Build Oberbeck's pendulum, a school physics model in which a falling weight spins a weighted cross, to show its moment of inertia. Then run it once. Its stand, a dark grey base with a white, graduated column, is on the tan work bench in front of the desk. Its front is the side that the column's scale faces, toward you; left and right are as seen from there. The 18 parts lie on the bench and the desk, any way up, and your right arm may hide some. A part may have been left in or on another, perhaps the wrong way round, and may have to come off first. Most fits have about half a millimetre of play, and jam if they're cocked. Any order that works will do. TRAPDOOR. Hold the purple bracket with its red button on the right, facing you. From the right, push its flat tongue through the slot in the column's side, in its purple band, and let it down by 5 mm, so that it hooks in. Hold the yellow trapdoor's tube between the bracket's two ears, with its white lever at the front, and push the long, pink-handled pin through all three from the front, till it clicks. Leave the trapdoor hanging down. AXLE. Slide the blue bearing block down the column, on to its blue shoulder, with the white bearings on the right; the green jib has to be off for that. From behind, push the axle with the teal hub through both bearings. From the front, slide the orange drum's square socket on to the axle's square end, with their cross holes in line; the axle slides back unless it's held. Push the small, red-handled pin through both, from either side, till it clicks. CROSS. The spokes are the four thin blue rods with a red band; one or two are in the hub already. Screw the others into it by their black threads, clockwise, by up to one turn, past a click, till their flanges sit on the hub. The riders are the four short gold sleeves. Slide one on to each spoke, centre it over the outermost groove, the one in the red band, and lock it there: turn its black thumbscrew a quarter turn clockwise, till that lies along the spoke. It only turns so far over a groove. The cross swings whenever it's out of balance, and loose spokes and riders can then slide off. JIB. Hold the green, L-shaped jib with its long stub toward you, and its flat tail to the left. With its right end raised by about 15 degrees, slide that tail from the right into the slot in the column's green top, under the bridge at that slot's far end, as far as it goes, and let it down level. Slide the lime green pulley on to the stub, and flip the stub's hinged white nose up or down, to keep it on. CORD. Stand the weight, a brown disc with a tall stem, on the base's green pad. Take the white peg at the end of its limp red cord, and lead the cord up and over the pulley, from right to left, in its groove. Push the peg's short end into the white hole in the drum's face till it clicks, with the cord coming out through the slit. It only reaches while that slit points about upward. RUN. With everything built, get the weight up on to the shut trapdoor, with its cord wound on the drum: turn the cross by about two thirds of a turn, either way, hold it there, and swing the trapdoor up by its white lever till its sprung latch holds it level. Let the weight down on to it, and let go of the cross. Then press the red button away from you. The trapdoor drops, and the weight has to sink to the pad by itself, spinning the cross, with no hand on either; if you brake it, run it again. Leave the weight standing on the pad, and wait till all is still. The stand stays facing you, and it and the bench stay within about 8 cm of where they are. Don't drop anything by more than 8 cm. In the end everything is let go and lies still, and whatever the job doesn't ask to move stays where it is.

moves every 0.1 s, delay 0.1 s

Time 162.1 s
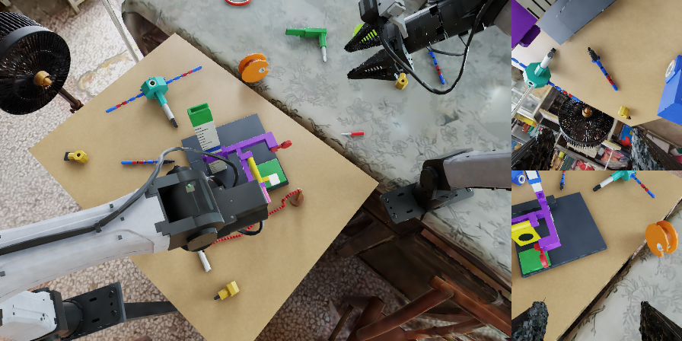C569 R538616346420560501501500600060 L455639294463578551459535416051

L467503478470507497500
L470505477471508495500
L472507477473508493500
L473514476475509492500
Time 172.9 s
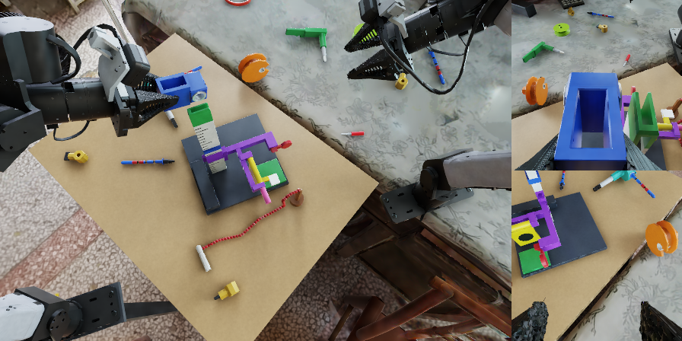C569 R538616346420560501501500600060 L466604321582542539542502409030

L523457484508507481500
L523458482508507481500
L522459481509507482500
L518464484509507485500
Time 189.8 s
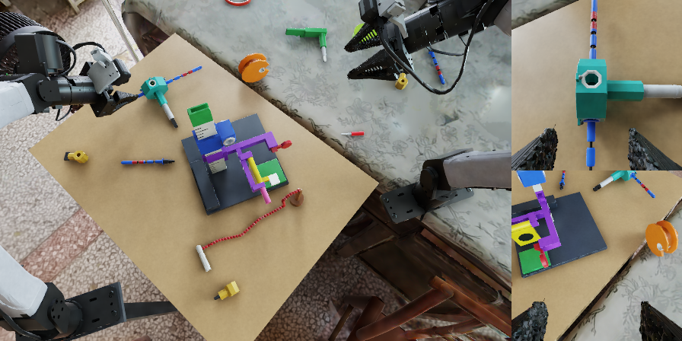C569 R538616346420560500501500600060 L423655360556566550550522416048

L501502506499498503500
L500499505499498503500
L499499504499498503500
L499499504499498502500
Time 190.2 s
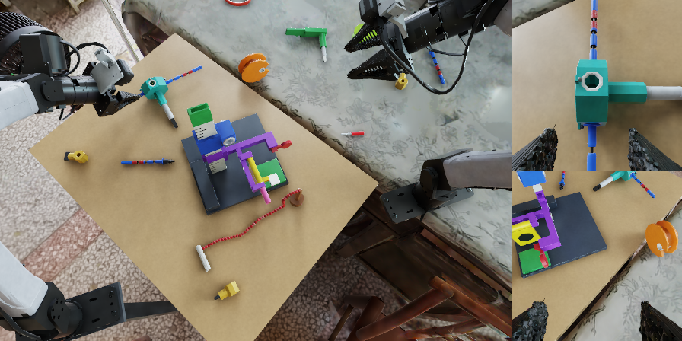C569 R538616346420560500501500600060 L423656361555566550550522416048

L499499503499498502500
L499500502498499502500
L500501500497499501500
L499503498497499501500
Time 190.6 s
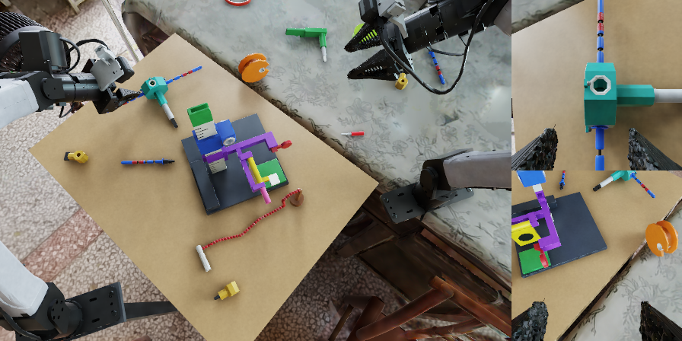C569 R538616346420560500501500600060 L423654364554566552550525417048

L500505495496499500500
L500505494496500500500
L500504495
L500503497
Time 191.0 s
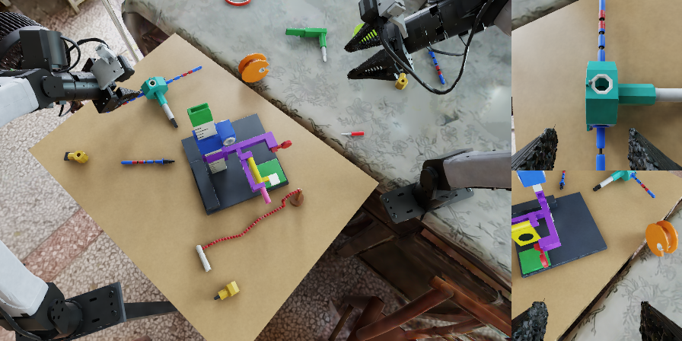C569 R538616346420560500501500600060 L423655362553568551550523417048

hold
hold
hold
hold
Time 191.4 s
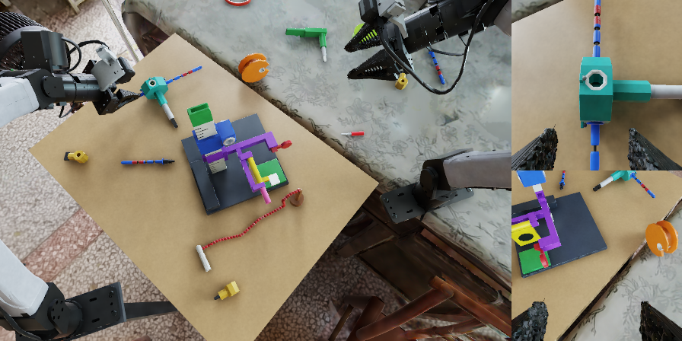C569 R538616346420560500501500600060 L423656362553569550550522416048

hold
L500498501
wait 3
L506503506502500500500
L510508511502499500500
L510508511
L510507513
L507503514503498500500
L506502515504498501500
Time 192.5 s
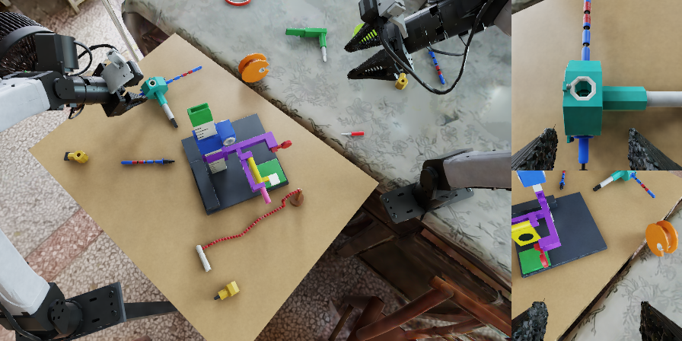C569 R538616346420560500501500600060 L427661363554570548549520415048

L504501512504498501500
L504501510503498501500
L504501510503498500500
L504503511503498500500
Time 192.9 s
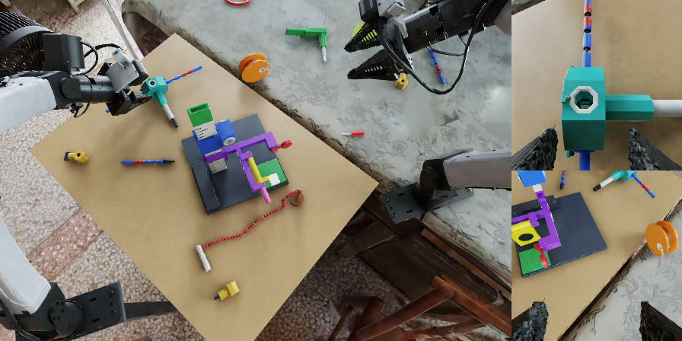C569 R538616346420560500501500600060 L428662364554570548549520415048

L504503511503498500500
L504502511503498500500
L503499510504498501500
L502497510504498501500
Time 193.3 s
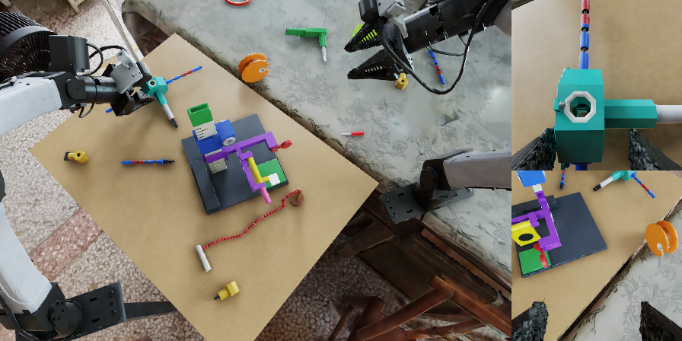C569 R538616346420560500501500600060 L429664365554570547549519415048

L501496509504498500500
L500496508504498500500
L500496507503498500500
L500497507503498500500
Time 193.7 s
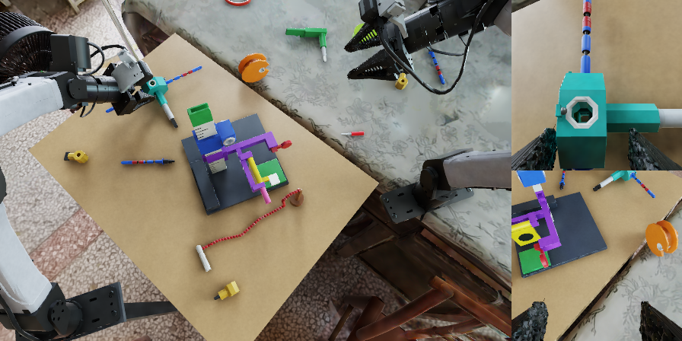C569 R538616346420560500501500600060 L430664366554569548549520415048

L500498506
L500498504
L500500502
hold
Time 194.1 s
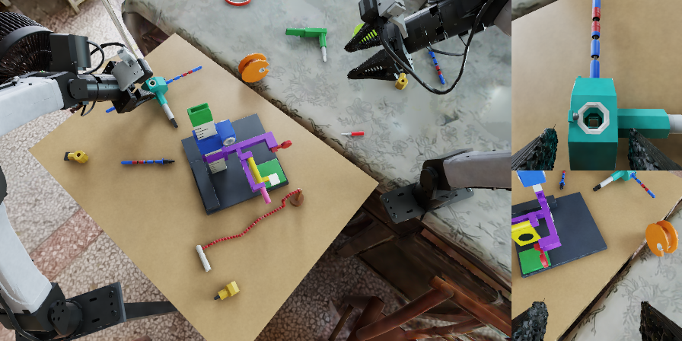C569 R538616346420560500501500600060 L429663368553568550551522417048

hold
hold
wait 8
L500501499500501500495
L500501499499501500495
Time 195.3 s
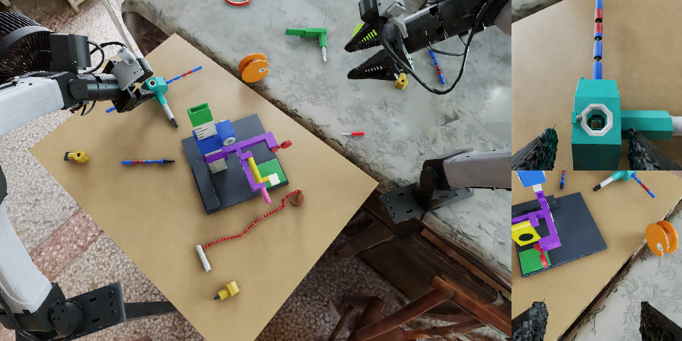C569 R538616346420560500501500600060 L429663368553568551551522417046

L500501499500501500490
L500500499500501500490
L500499499500501500490
L500499499500501500490
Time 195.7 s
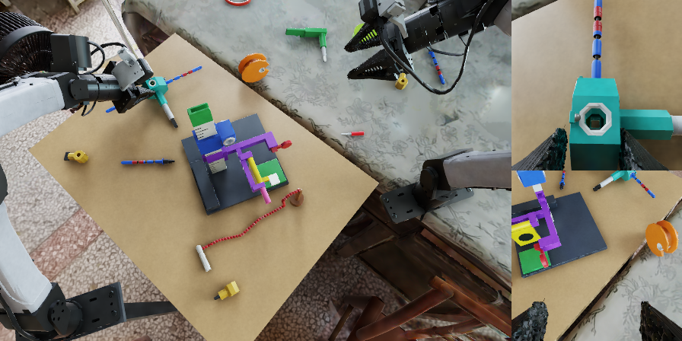C569 R538616346420560500501500600060 L429664368553568550551522417032

L500499499500500500490
L500499499500500500490
L500499499500500500490
L500499499500500500495
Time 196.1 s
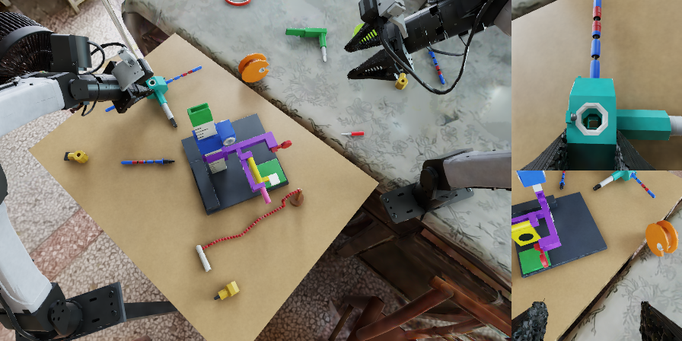C569 R538616346420560500501500600060 L429664368553569550551522417026

L500499499500500500495
L500499499500500500495
L500499499500500500505
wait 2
L500491495498500500500
L499484491497500500500
L502469490496501498500
L506452489497502496500
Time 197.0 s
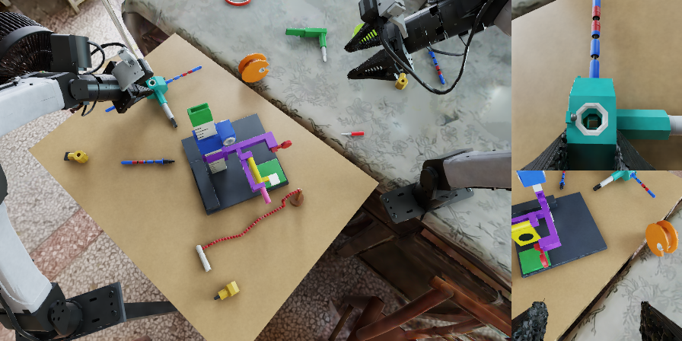C569 R538616346420560500501500600060 L429664367553570549551520416026

L516441497499502490500
L526431507505502483500
L539427512509504476500
L548427512510506471500
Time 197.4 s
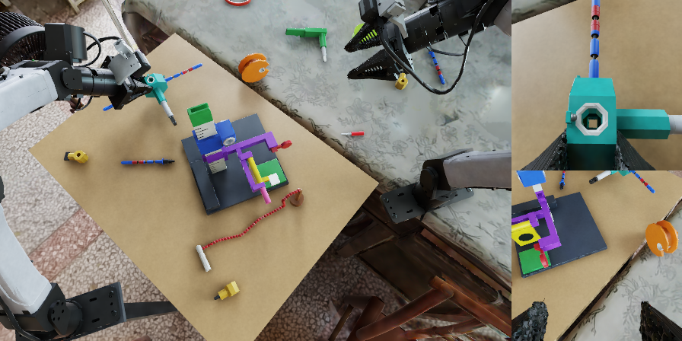C569 R538616346420560500501500600060 L433656366558568545551512415026

L539436511511505477500
L539437511512506476500
L540439509512507474500
L544435503513509472500
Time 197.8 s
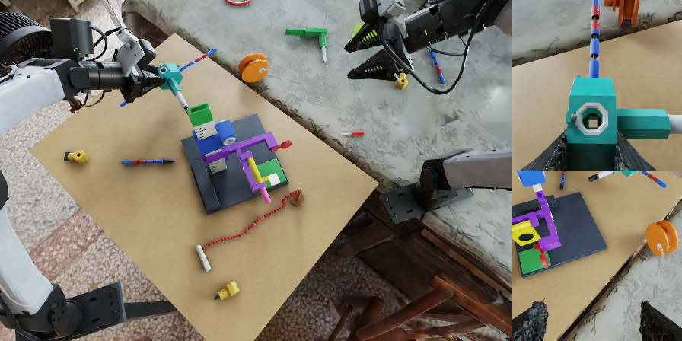C569 R538616346420560500501500600060 L443650366570556544551504414026

L547435495513511472500
L544447483509512476500
L538454478508510480500
L530456477508509484500
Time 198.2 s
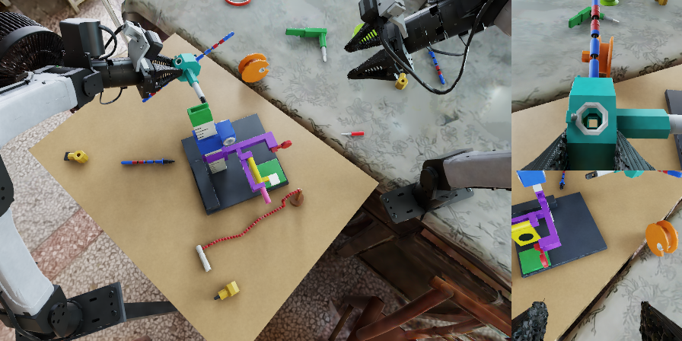C569 R538616346420560500501500600060 L457643364584538539544495410026

L522454483509507487500
L516454486510505490500
L512457487511503492500
L510462486510503493500
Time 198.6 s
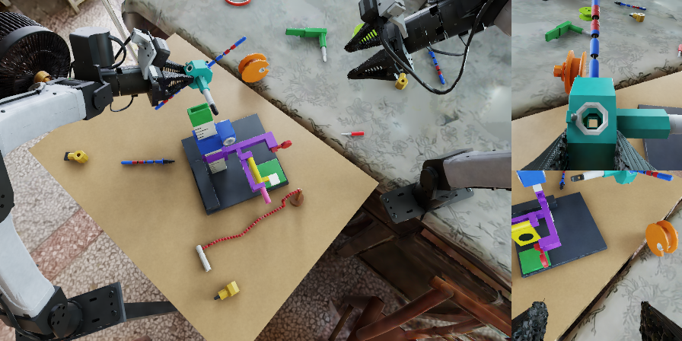C569 R538616346420560500501500600060 L461641359587533536541493409026

L510465488509503494500
L509466490509502494500
L508467490509502495500
L507466490509502495500
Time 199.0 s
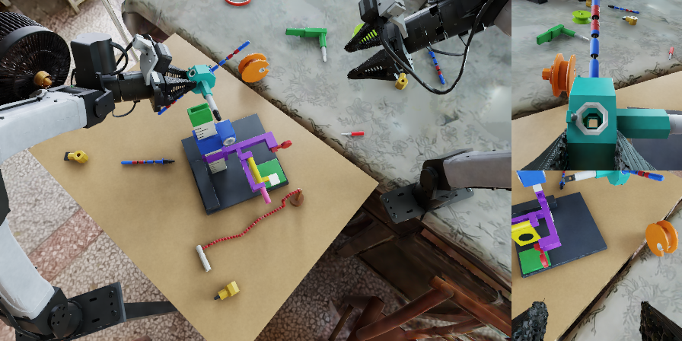C569 R538616346420560500501500600060 L464641355588532535540492409026

L507466492509502495500
L505466495509501495500
L504467497509501495500
L503468499509501496500
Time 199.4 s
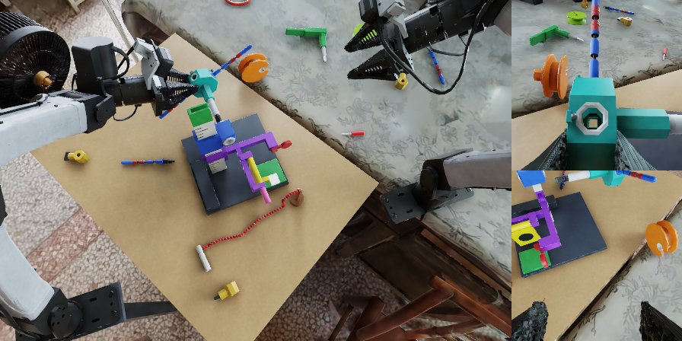C569 R538616346420560500501500600060 L465640353588531535539492408026

L503468500509501496500
L503468500509501496500
L503468500509501496500
L503471500508501496500
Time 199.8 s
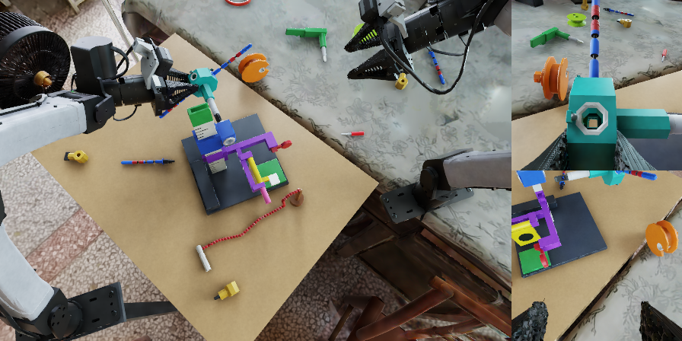C569 R538616346420560500501500600060 L465637353589529536539494408026

L502480500506501497500
L502492499503501498500
hold
L501504499
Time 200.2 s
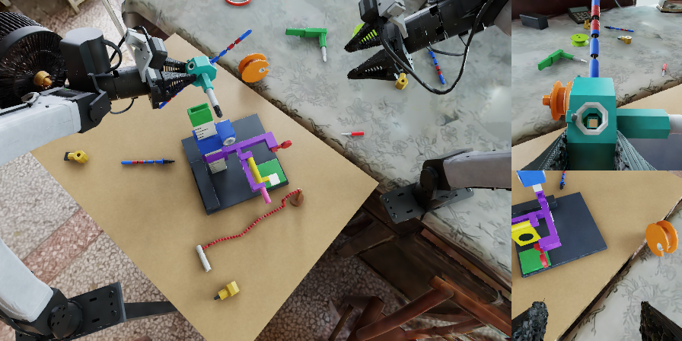C569 R538616346420560500501500600060 L465631353590524537538499408026

L500504499
L500504500
L500504500
L500503500
L500503500
L500503500
L500503500
L500503500
L500503500
L500502500
L500502501
L500502501
